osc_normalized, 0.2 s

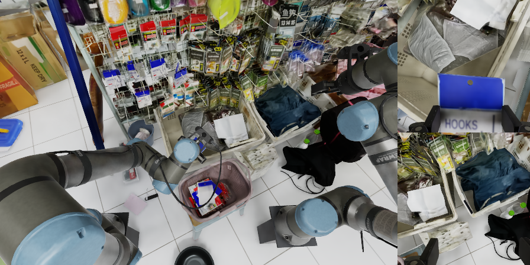R 373 -442 794, 44 0 -90, 1 -100 1, 88. L 323 16 488, 45 -12 -88, -67 -70 -25, 69. Camera -112 28 1367, 51 -3 -86, -4 -100 1

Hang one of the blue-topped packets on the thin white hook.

[0.000, 0.000, 0.000, 0.000, 0.000, 0.000, -1.00, 0.188, 0.184, -0.090, -0.084, -0.108, 0.210, -0.24]
